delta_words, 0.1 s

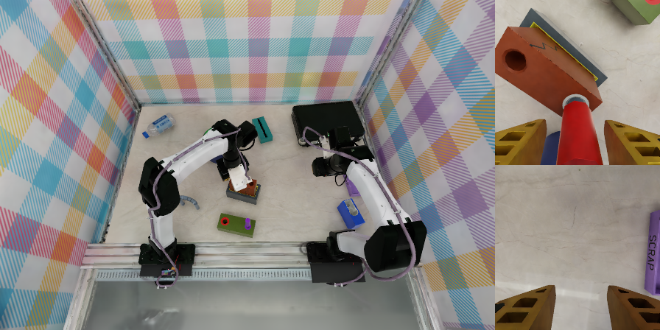R 268 798 443, -5 93 37, 99 0 13, 39. L -61 814 429, 1 100 -3, -91 -1 -42, 45. Camera 967, -1 87 50, 100 1 0

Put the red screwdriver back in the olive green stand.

R tipaway 0 open 1 L up 5 cw 2 open 1
